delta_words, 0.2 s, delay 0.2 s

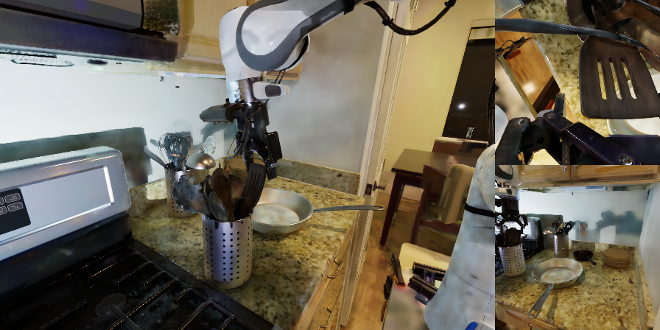R 36 204 544, 18 98 -6, -50 14 85, 88. Camera 452, 1 31 95, 100 -2 0

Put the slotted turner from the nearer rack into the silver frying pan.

R left 8 down 5 tipleft 1 close 1
